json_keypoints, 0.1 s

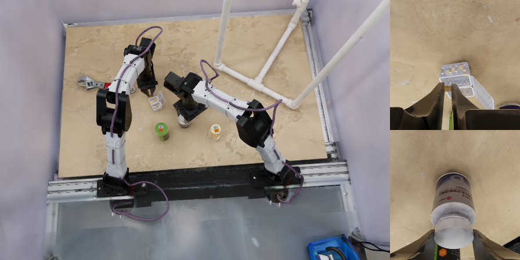R 252 43 85, 0 0 -100, -81 -59 0, 38. L 379 183 51, -1 3 -100, 15 -99 -3, 9. Camera -123 19 1215, 27 -1 -96, -6 -100 -1
{"right": {"points": [252.4, 43.9, 205.3, 276.0, 60.5, 85.2, 228.9, 26.4, 85.4]}, "left": {"points": [381.2, 180.2, 171.2, 381.6, 169.2, 50.8, 377.3, 197.4, 51.6]}}

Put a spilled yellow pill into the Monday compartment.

{"right": {"points": [252.2, 43.5, 203.3, 259.3, 48.5, 83.2, 243.2, 36.6, 83.4]}, "left": {"points": [379.9, 179.4, 168.9, 377.2, 168.7, 48.7, 373.7, 192.9, 49.2]}}
